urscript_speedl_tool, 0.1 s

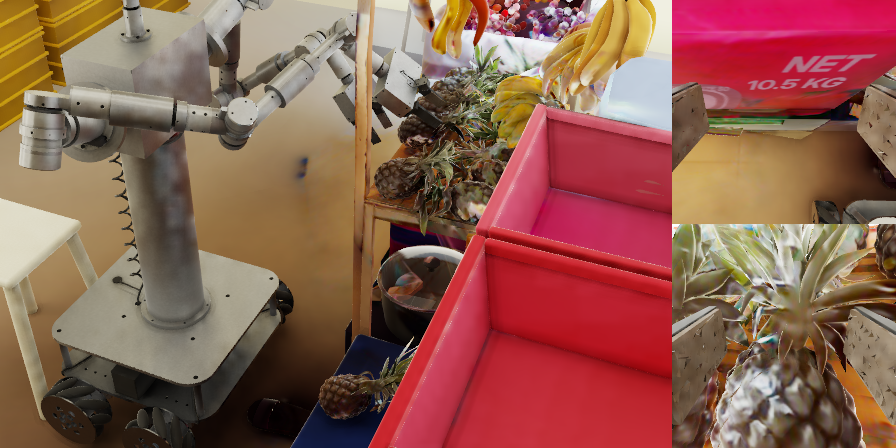R 236 944 1729, 78 62 -2, -21 23 -95, 62. L 121 1138 1975, 54 82 -21, -40 2 -92, 78. Camera 1849, 0 59 81, 100 0 0

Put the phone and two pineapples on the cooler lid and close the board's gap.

speedl(in_tool([-0.004, 0.014, 0.026, -0.03, -0.01, 0.01]), a=5) # right
rq_move(53) # right
speedl(in_tool([0.000, 0.000, 0.000, 0.00, 0.00, 0.00]), a=5) # left
rq_move(0) # left
